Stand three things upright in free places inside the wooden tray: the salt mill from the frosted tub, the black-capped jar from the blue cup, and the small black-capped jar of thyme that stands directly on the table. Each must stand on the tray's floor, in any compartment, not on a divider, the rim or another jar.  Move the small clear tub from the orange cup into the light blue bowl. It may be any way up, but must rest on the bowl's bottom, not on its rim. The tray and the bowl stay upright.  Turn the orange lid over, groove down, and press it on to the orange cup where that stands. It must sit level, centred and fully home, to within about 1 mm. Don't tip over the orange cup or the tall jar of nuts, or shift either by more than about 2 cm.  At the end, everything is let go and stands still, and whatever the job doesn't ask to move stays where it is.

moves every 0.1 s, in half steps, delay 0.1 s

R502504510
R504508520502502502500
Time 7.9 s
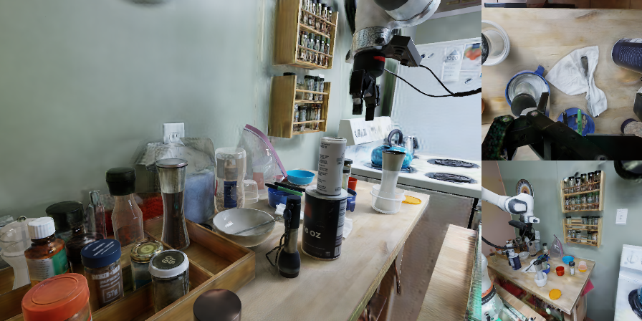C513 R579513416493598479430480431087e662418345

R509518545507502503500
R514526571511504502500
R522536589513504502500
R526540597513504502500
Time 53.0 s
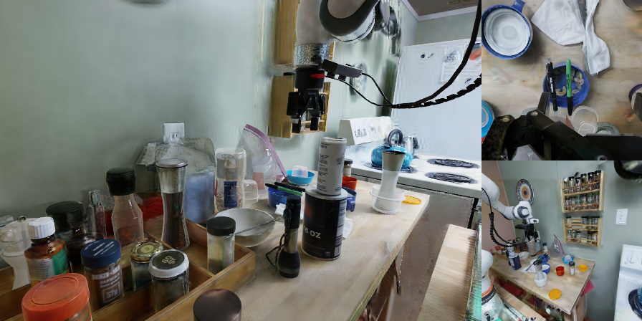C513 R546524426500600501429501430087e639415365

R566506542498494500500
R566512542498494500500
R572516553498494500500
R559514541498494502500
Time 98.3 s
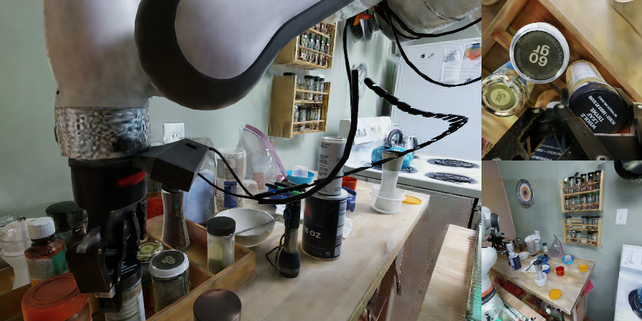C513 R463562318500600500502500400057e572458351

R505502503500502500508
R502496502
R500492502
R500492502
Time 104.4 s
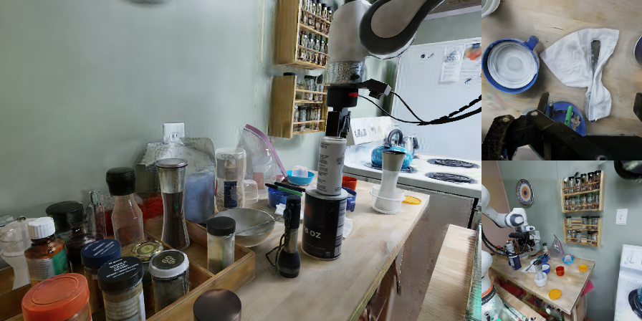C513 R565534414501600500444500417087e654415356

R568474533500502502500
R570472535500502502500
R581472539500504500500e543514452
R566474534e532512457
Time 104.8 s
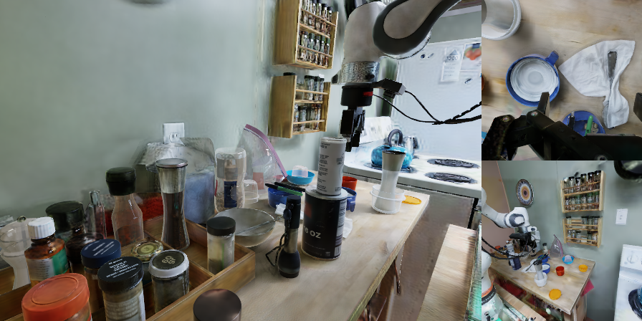C513 R577533419501600499440500420087e661417352

R568472535502502502500
R571472537502502502500
R581472539502504500500
R568472533
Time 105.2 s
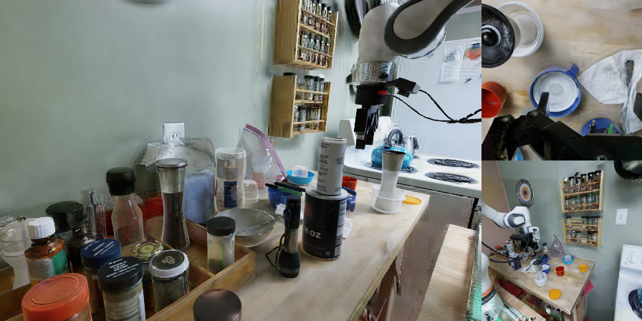C513 R588532423501600500436500423087e665418346

R569472537500502502500
R571472537500502502500
R573472540500502502500
R564472536500502500500
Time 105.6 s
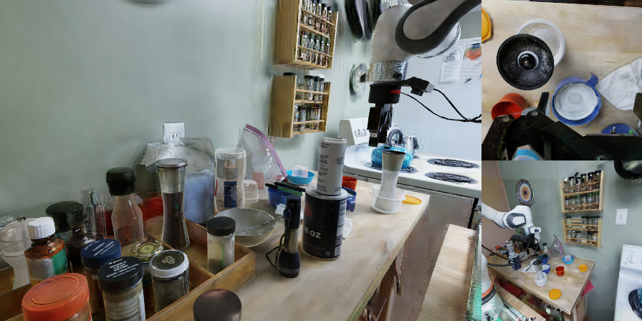C513 R597531427501600500433500425087e668420342

R555474532e502508471
R546474527500500500500
R540476527
R536478525500498500500
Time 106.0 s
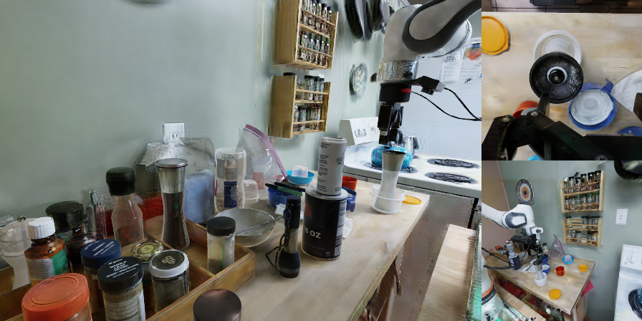C513 R606530430500600500431500428087e670421338

R531478522
R527478521500498500500
R524478520
R522478520
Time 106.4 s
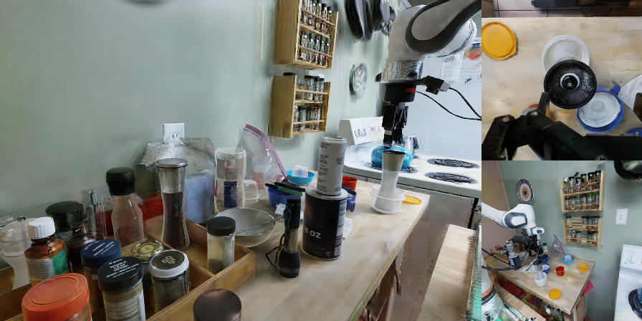C513 R609530431500600500430500429087e670422337

R524478520
R522478520502496500500
R518478519
R513478516
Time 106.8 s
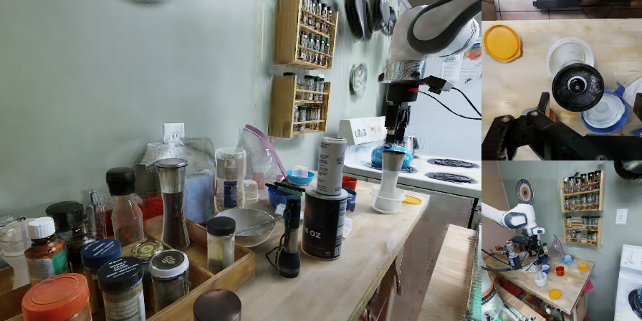C513 R612530432500600500429500430087e670422336

R509480514
R507480515
R507480515
R507480515
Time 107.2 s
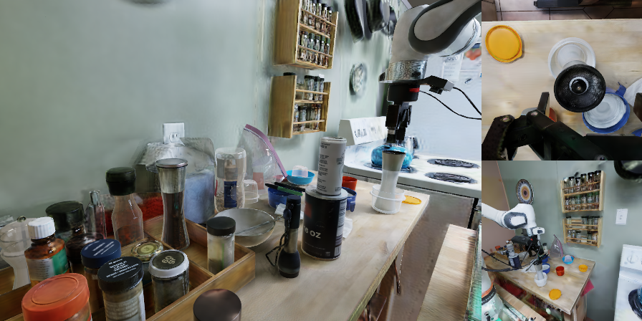C513 R612530432500600500429500429087e670422336

R507480515
R505482513
R502488510
R499494506
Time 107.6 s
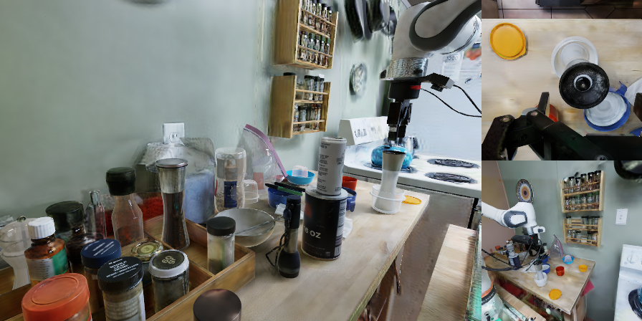C513 R613527434500600501431500428087e670423335

hold
hold
R498504500
R498504500
R498504500
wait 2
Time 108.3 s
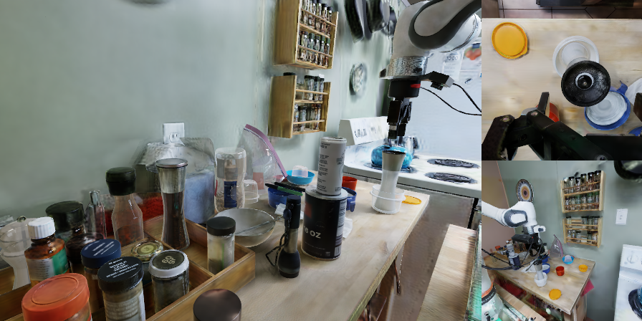C513 R613527434500600500431500428087e670422336

hold
hold
hold
hold
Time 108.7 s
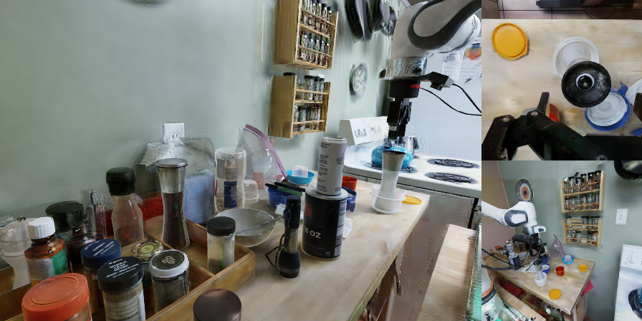C513 R613527434501600500431501428087e669422336

hold
R498508498
R498518500
R496542501
R495564503
R496578501
R498584500
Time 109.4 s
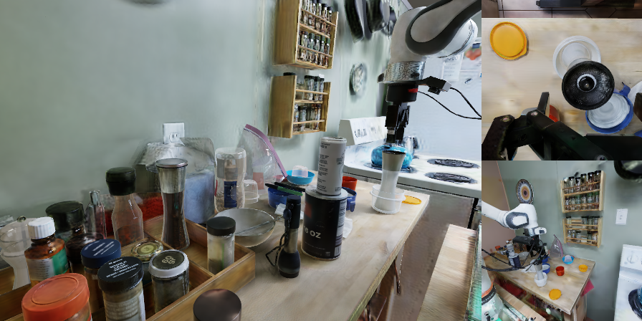C513 R612533435501600500431501428087e667420339

R500574498
R500560498
R500542498
R498530498
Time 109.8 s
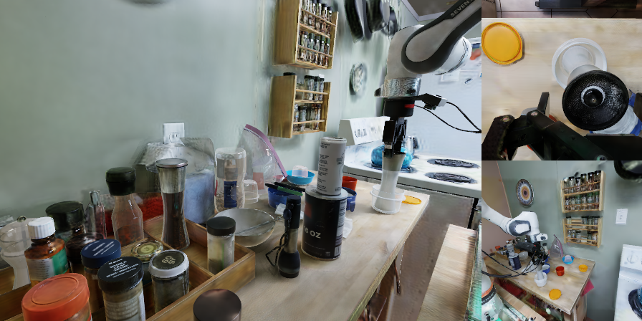C513 R613541435502600499431501428087e663418344

R498518498503500504460
R497512496503500504460
R499510496503500504460
R497508496503500504465
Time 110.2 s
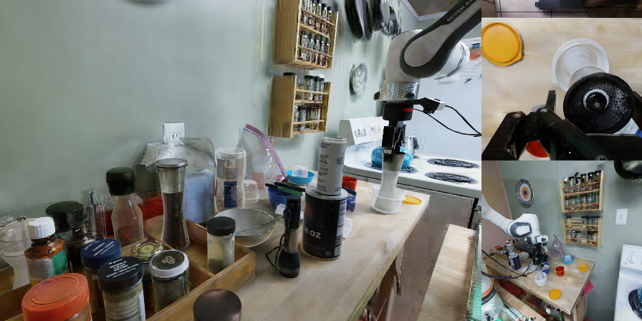C513 R613543435502600499431501428065e662418346

R497508496503500504475
R497508496503500504479
R497508496503500504479
R499508494503500504479
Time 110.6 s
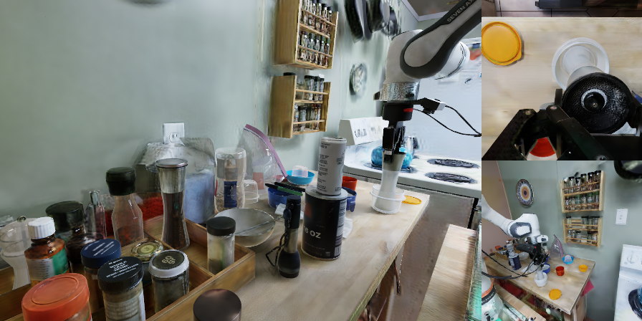C513 R612543435501600499431501428061e662418346

R501508494
R500508492
R500508492
R500508492
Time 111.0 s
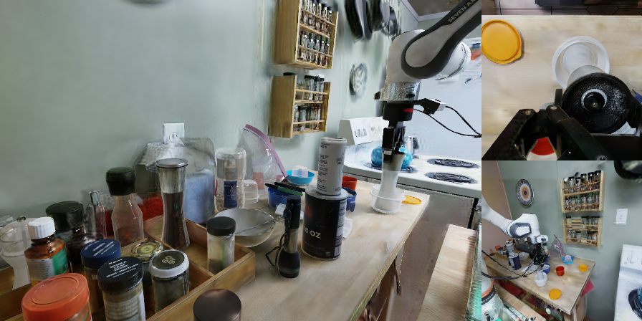C513 R612543436501600500431500428061e663418346

R500496492
R500486492
R500456492
R500426492
R501396494
R499374496e534528426
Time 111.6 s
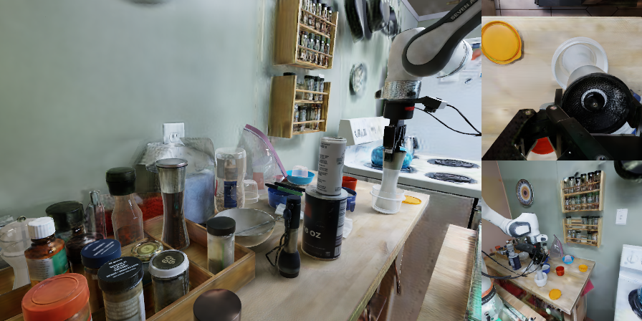C513 R613539435501600500431500428061e665419343

R498384498e526526436
R497404496
R501434494
R500456492
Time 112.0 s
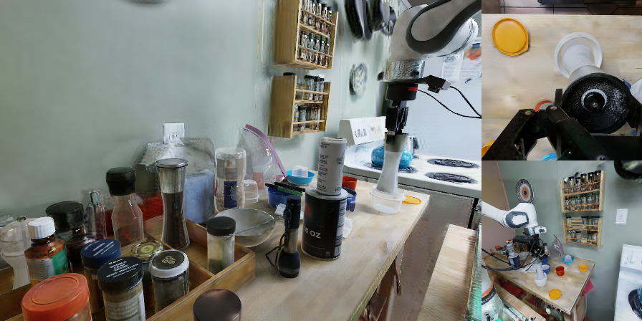C513 R612527436500600502431501428061e669422337

R501468494
R501472494
R501472494
R501472494
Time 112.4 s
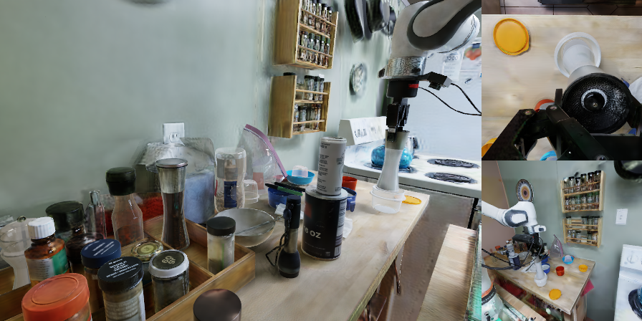C513 R612527435500600501431501428061e669422336

R501474496
R502482500
R502490500
hold
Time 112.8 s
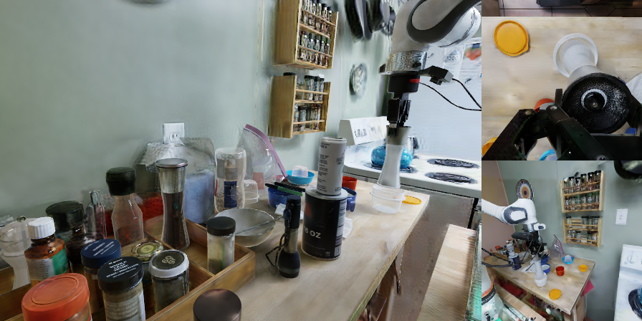C513 R612523435500600501430500428061e669422334

hold
hold
hold
hold
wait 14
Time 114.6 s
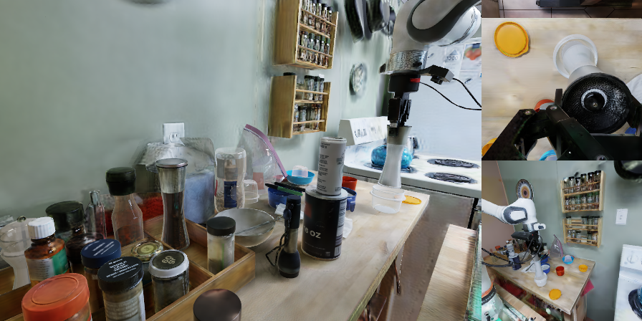C513 R613523435500600500431500428061e669422334

R489496498
R481494496
R458484486
R437474480
R421464475
R413454475
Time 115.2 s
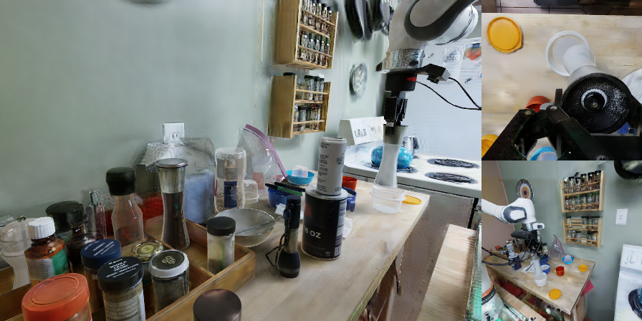C513 R606522432499600501432500427061e668422335

R415452474
R415452474498506498490
R415452474497506496490
R413454475497506496490e466482523
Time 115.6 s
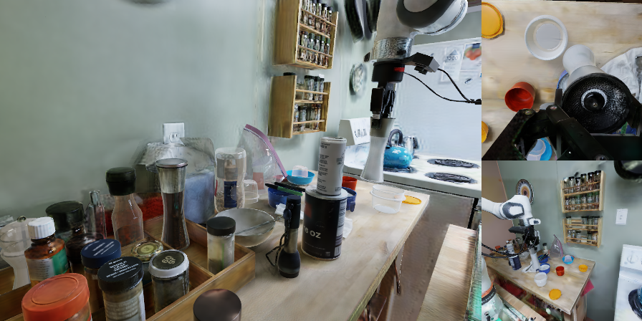C513 R593516427498600501432500427061e668422336

R433464483497506496490e467484519
R433464483497506496490
R431462483497506496490
R420458477497506496490
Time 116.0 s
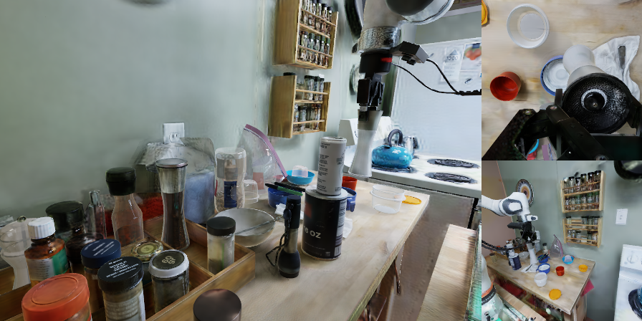C513 R583512424499600501432500427061e664420338

R433464483497506496490
R431462479497506496490
R427462480497506496490
R418458476497506496490
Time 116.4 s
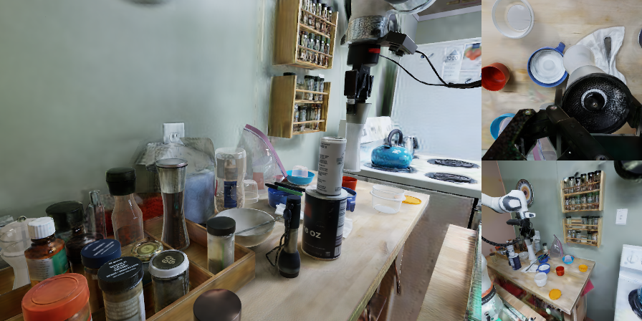C513 R573507421499600502432500427061e661419340

R433464481497504496490
R429464480495504497490
R426462478495506497490
R416458476497506496490
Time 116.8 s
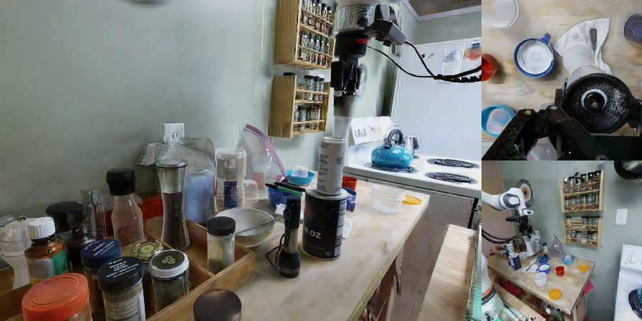C513 R563503417499600501432500426061e657417343

R431464481497506496490
R428466478497506496490
R426466476497506496490
R415464472497506496490
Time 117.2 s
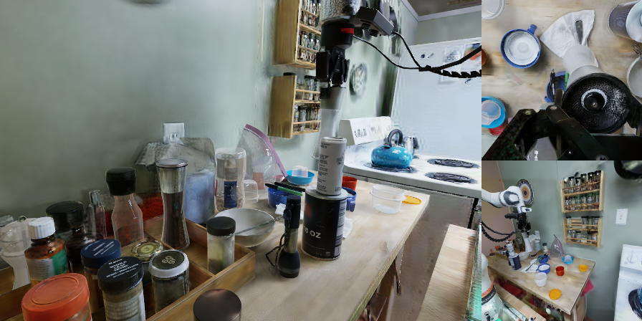C513 R552498413499600502432500426061e652416347

R432470477497506496490
R429474474495506497490
R426480468495506497490
R417480464497506496490e442496528
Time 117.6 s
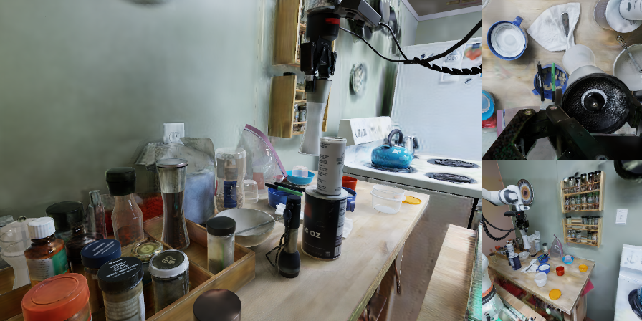C513 R542495409499600501432500426061e647415350

R411486455497506496490e440498528
R410492449497506496490
R412496450497508496490
R439496470497508496490
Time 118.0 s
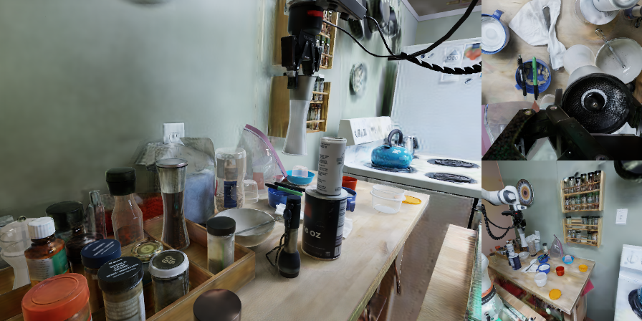C513 R530495400499600501433500426061e641415353

R439500472497508496490
R434502468497506496490
R424504458500506498490
R436502466500506498490
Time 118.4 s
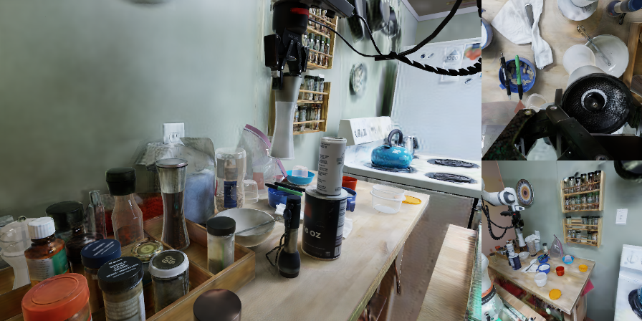C513 R521496394499600499432499426061e635415356

R434504464502506498490
R430506465504506497490
R421508461504506497490
R433506471504506497490
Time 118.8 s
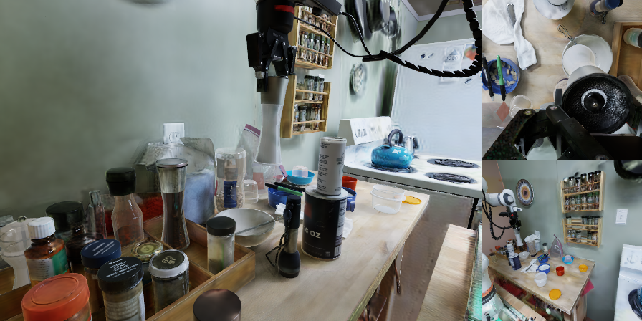C513 R512498387500600498432499427061e629416360

R429508470504506499490
R424508468504506499490
R417508462504506499490
R430506469504504499490
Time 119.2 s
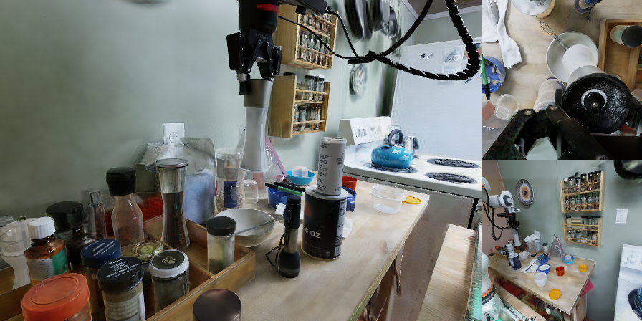C513 R503500380500600499432499427061e622418364

R426508466
R423508465504506499490
R416510458504506499490
R432508469504506497490
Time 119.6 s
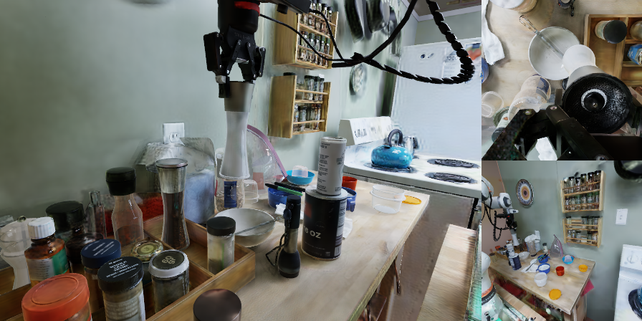C513 R494502373499600499432499427061e614421367

R432514467504506497490
R430522469504506497490
R426524466504506497490
R430542467503506495490
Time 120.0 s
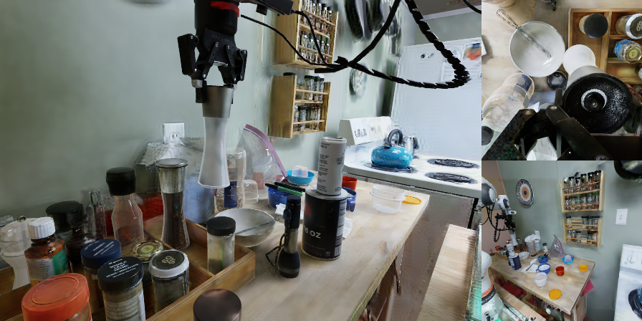C513 R485505367499600499432498426061e605425369

R432558469503506495490
R445556479503506495490
R459564488504506497490
R469562498504506499490
